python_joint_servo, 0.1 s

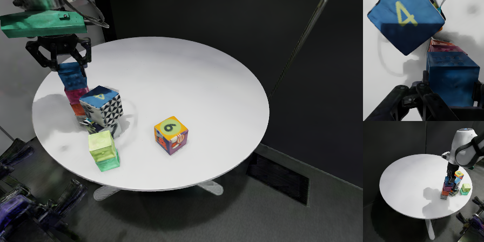R joints 10 11 -6 -141 3 153 -48, 482 35 191, 0 1 -100, -77 63 1, 48. Camera 247 -426 493, 61 29 -74, 50 -87 7
arm.servo_j([0.173, 0.200, -0.101, -2.459, 0.052, 2.663, -0.842])
arm.gripper.move(0.048)

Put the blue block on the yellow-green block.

arm.servo_j([0.175, 0.159, -0.106, -2.478, 0.043, 2.641, -0.838])
arm.gripper.move(0.009)
